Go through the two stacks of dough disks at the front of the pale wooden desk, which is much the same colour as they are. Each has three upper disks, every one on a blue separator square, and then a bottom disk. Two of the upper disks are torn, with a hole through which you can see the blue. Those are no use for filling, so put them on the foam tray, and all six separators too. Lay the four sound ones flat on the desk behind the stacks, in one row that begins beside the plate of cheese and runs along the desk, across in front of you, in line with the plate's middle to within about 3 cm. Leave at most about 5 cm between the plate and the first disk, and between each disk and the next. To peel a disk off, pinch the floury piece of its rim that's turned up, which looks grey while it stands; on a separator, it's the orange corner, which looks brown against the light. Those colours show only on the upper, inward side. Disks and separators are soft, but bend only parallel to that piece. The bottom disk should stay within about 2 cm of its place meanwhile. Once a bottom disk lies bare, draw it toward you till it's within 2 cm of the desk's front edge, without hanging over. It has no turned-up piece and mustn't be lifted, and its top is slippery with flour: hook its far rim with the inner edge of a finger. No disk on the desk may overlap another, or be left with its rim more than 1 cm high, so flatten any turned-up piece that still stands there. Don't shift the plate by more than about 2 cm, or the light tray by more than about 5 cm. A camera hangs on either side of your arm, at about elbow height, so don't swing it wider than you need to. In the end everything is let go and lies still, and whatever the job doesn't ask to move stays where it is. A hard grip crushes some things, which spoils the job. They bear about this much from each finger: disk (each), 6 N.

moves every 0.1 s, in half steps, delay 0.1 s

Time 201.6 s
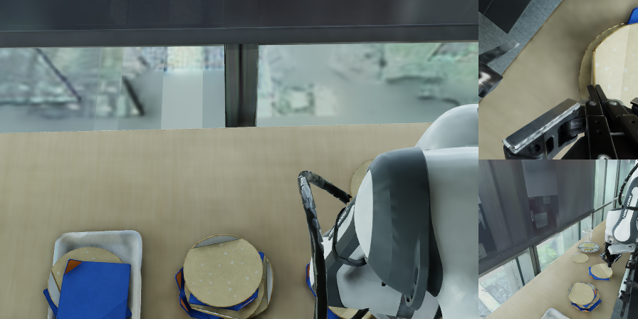C557 R558795371500600500429500570003e549630321

R502496488
R502498488
R500498490
R499496494
R498496499
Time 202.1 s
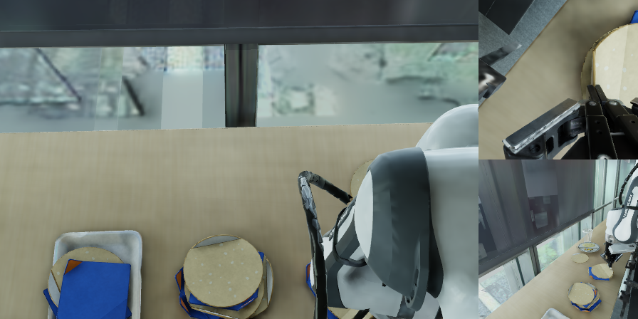C557 R558794369500600499429501571003e548630320

R499496502
hold
hold
hold
hold
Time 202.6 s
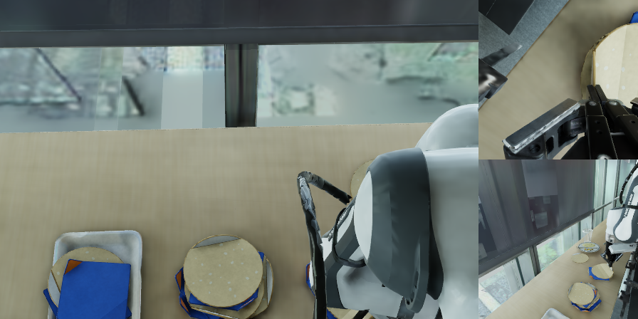C557 R558794369500600499429501571003e548629319

hold
R498482506
R493462509
R493462509
R493470502
R495482496
R499494492
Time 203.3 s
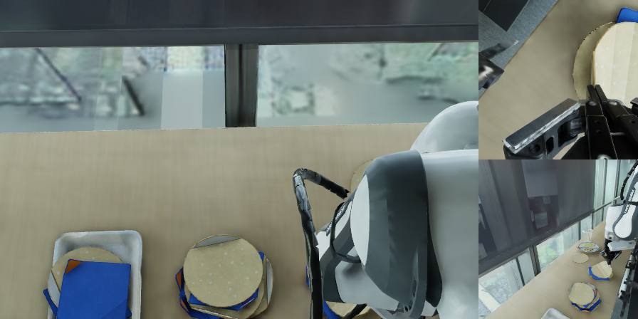C557 R557789371501600501429500570003e547627317

R501498493
R501500493
hold
hold
hold
